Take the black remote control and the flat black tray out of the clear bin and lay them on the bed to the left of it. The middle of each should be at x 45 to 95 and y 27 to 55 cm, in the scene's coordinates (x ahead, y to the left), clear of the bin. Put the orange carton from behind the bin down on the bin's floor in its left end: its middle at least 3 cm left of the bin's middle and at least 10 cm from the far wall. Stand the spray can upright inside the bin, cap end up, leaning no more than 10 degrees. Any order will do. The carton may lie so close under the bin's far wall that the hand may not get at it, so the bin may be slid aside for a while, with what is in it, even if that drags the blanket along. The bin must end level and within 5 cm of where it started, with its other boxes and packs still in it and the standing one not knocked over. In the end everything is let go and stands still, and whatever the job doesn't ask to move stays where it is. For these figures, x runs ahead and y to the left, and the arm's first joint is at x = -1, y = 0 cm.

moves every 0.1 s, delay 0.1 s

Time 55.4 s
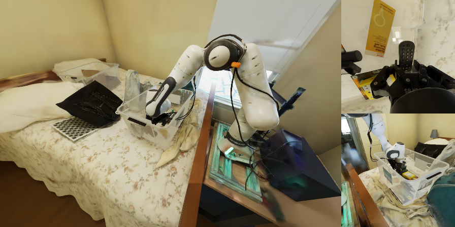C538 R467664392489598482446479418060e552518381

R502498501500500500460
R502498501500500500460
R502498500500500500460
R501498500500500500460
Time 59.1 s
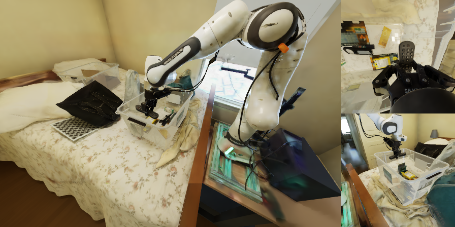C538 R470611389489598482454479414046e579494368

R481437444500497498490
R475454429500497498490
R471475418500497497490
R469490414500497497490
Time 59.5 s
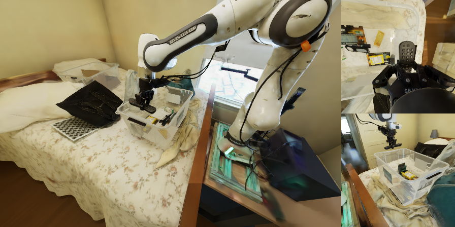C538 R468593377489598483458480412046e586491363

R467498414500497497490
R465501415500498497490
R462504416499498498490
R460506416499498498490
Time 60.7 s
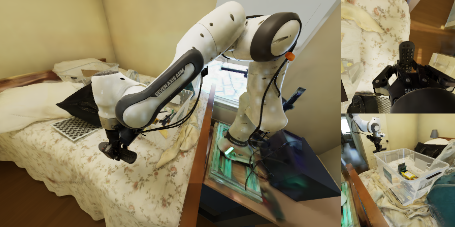C538 R453614314495599484471483406046e562503354

R483588494
R484583493500497501490
R483574493500496501490
R483567493500496501490
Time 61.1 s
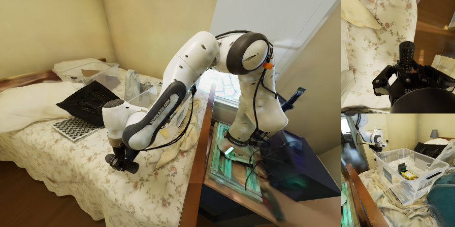C538 R452640314496599483472483406046e551514354

R482558494500497501490
R482552495500498502490
R483543496
R484537497501498502490
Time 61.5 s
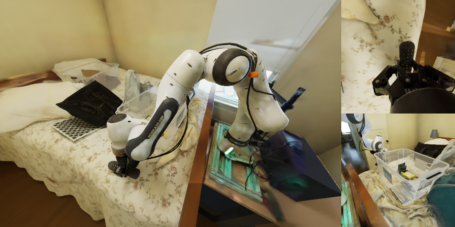C538 R451657313497598483475482405046e544524353

R486531497
R486526498
R487523498
R487522498
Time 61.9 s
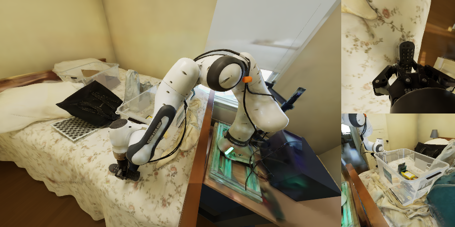C538 R451664313497598483476482405046e541528353

R488519498
R488516498
R489514499501499501521
R489512499501499501521
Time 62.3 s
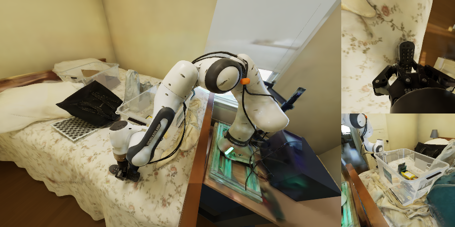C538 R450666312497598483476482405046e540530353

R489512499501499501521
R490512499501499501514
R493512499501499501505
R495511499
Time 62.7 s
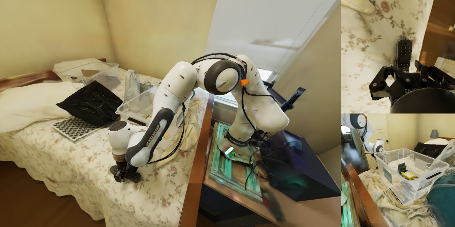C538 R449667312496598483476483404068e539531352

R497507499
R498502500
R499498500
R500497501
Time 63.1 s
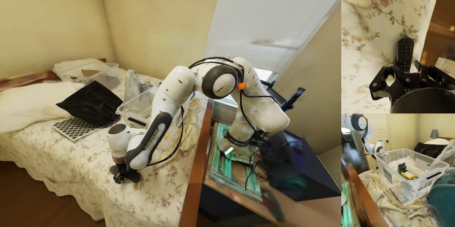C538 R447670312496599484477483404067e538534351

R501497501
R502497501
R503498501
R503498501
R503498501
R503498501
R503498501
R503498501
R503498501
R503498501
R503498500
R502498500
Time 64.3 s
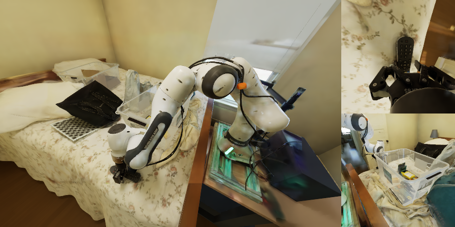C538 R447669312496599484477483404067e538534351

R502499499
hold
hold
hold
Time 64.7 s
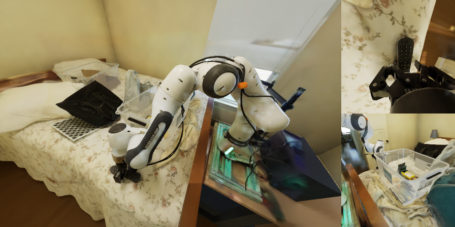C538 R448669312496599484477483404067e539533351

hold
R499489499499505497500
R499477499499508495500
R500456499500516490500
R502438499500522486500
R502424499501526484500
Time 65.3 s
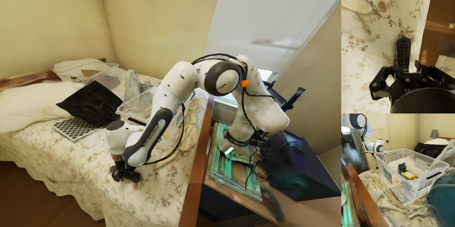C538 R448663313498599483469484406067e540530351

R502417500501527483500
R503414504502526485500
R503413506503525488500
R504413508504524491500
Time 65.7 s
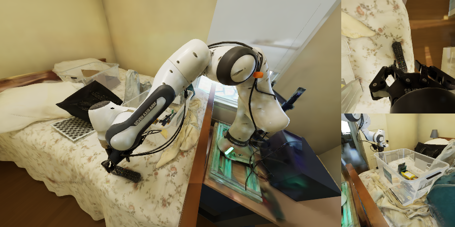C538 R448639314507598483446489416067e547520351

R506412508504524492500
R509413514504525492500
R511415520504525492500
R516426537504527492500
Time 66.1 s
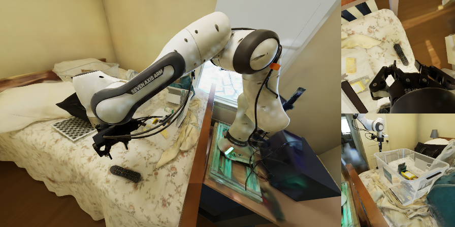C538 R449613318509598485429496430067e555510351

R520437550504528491500
R525458564503528491500
R529475572503527492500
R532491577502525492500
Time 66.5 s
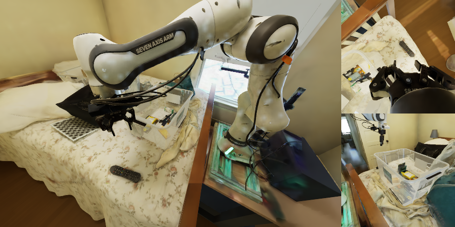C538 R453594334510599487413503450067e563503354

R535498578502524492500
R537500576502524492500
R537500574502524493500
R536502572502524493505
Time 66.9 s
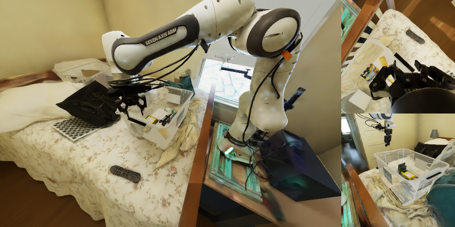C538 R461593361513598488405509471067e569499360

R536505572502524493505
R535512571502524493500
R534519570502524493500
R532529568503523493500
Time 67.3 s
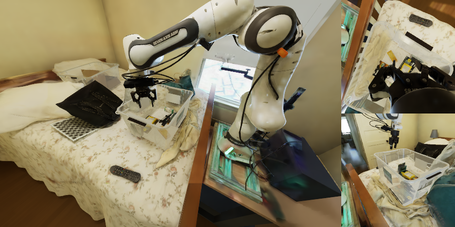C538 R470595383515598487401513491072e573497364

R529536566504523494500
R524546563505523494500
R521554562505523494500
R519559562505523494500
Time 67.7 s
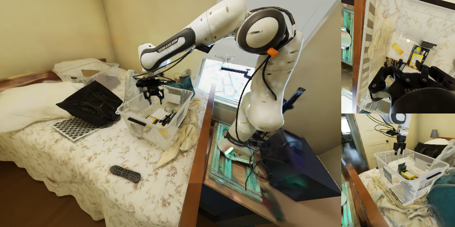C538 R482605407518597485403520515072e573498370

R517562562505522494500
R516562563505522494500
R515562562505523495500
R512558558504521495500
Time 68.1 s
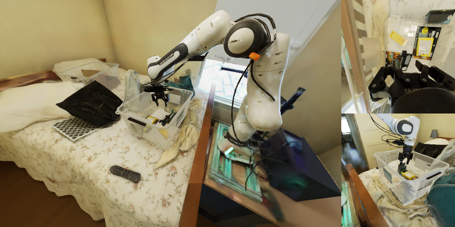C538 R492622425520597485410524536072e568502376

R509553553504520496500
R501540541503516497500
R495530532503512498500
R488517519502508499500
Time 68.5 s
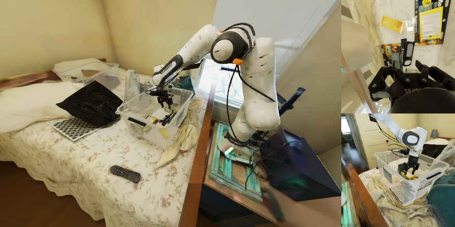C538 R499637440521597485418526551072e562509383

R485509511502505499500
R484504506501504499500
R485503505501503499500
R486503504
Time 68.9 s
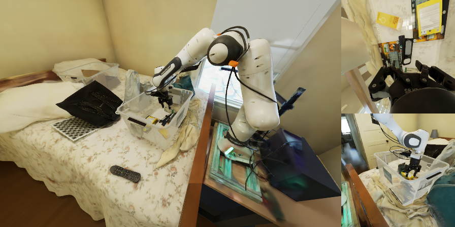C538 R499639443521597485420526554072e561511384

R487504503
R488504502
R491503501
R495500500
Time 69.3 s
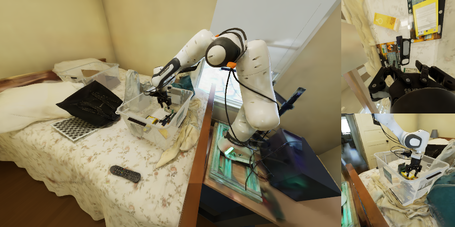C538 R497641443521597485421525556072e559513385

R499498500
R501497501
R503496501
R503497500
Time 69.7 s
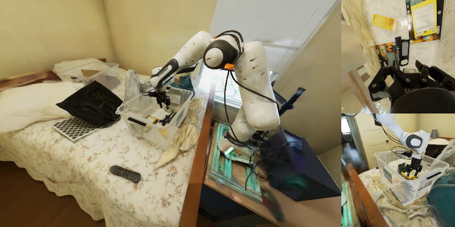C538 R495641444522596485422526556072e558514385

R502498499
R502499498
R501499498
R501499498
R502499498
R502499498
R502499498
R502511497498499499500
R502524496497499496500
R501538496495498494500
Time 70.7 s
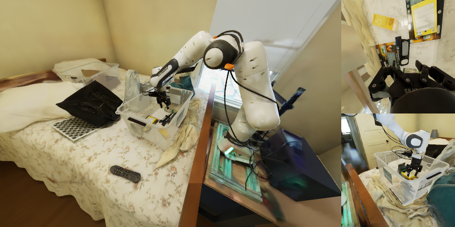C538 R496641443522596484422527556072e557515385

R499549497494497492500
R495547500494497493500
R493545503495497494500
R493539504495498495500
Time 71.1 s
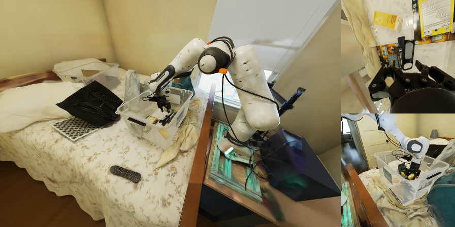C538 R498650441529594481424535555072e553520387

R493533505495498496500
R493524505496498498500
R494520505496499498500
R496517503496499499500
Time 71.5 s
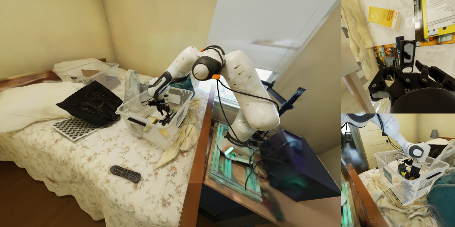C538 R498659440535591478425541553072e549528389

R497516503497499499500
R497516502497499499500
R498516502497499499500
R498516502497499499500
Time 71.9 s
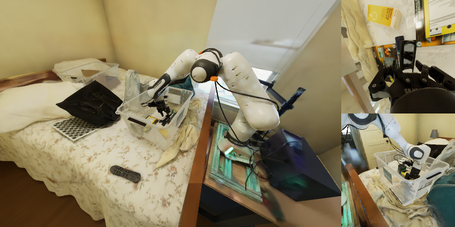C538 R499662440536590477426543552072e547531390

R498516502497499499500
R498514502497499500500
R496511503
R496509503
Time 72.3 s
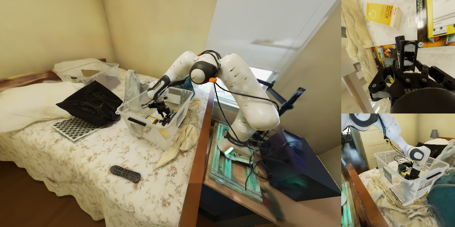C538 R500664439538589476427545551072e547533391

R495507504
R495507504
R495507504
R496507503
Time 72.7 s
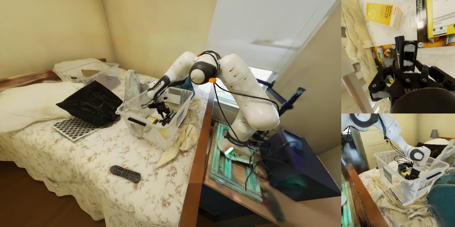C538 R499665439538589476427545551072e546534391

R498506503
R499503502
hold
R499499499500500500460
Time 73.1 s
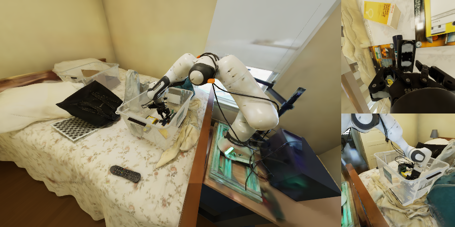C538 R499667440537589474426545550072e546536393

R500498499500500500460
R500498499500500500460
R501499499501500500460
R501499499501500500460
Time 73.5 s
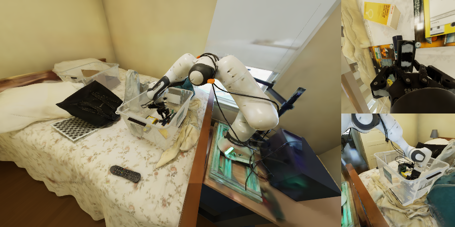C538 R498667440537589474426546550060e546536393

R501499499501500500460
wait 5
R502499500
R502499500
R502499501
R502499501
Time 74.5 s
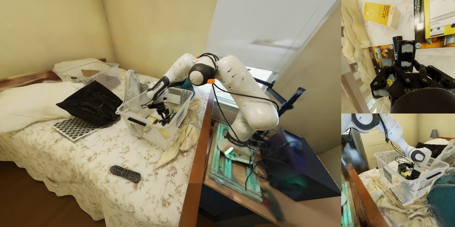C538 R498667440538589474426546549060e546536393

R501499501
hold
hold
hold
